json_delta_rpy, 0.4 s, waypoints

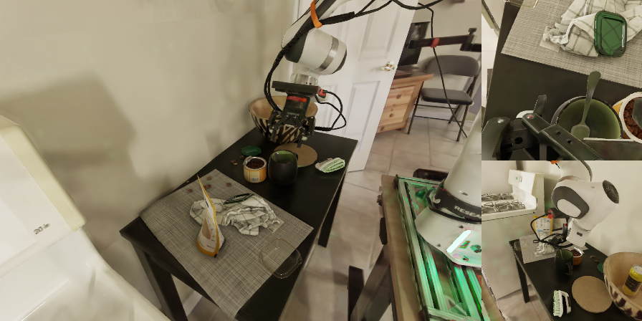R 458 -73 167, 8 60 -80, 99 -14 0, 88. Camera 306 577 549, 36 -75 -55, -91 -40 -5

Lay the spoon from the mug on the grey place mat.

{"arm": {"position": {"x": 6.1, "y": 2.9, "z": 1.5}, "rotation": {"roll": 0.0, "pitch": -0.1, "yaw": -1.3}}}
